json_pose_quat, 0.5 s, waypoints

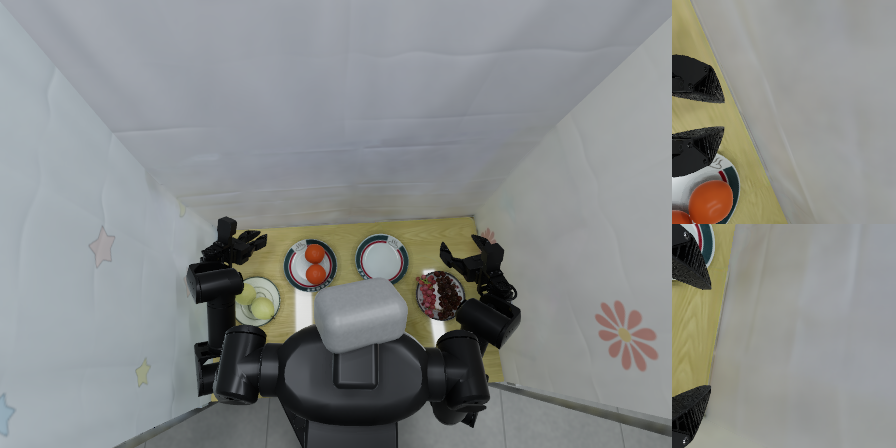R 380 -340 244, 80 21 -57, 26 -97 1, 92. L 399 292 142, 58 -41 -70, -40 -90 20, 23. Camera 57 45 1373, 30 0 -95, 3 -100 1
{"right": {"position": [0.380, -0.340, 0.244], "rotation": [0.054, -0.877, -0.119, -0.463], "gripper": 0.092}, "left": {"position": [0.399, 0.292, 0.142], "rotation": [0.168, 0.909, -0.155, 0.350], "gripper": 0.023}}

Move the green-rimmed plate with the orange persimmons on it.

{"left": {"position": [0.393, 0.271, 0.073], "rotation": [0.275, 0.924, -0.161, 0.210], "gripper": 0.022}}
